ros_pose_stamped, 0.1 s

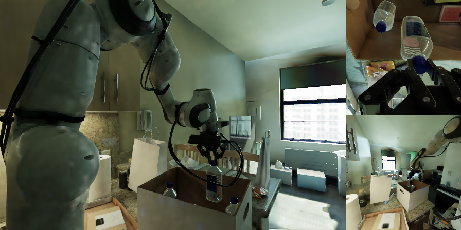R 634 -37 331, 36 4 -93, -10 100 0, 29. Camera -111 -358 547, 80 60 0, 60 -80 -1
pose: {position: {x: 0.6339, y: -0.0371, z: 0.3305}, orientation: {x: -0.048, y: 0.982, z: 0.009, w: 0.184}}
gripper: {position: 0.0293}

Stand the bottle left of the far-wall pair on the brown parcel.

pose: {position: {x: 0.5969, y: -0.0108, z: 0.4151}, orientation: {x: -0.024, y: 0.985, z: 0.001, w: 0.172}}
gripper: {position: 0.0004}
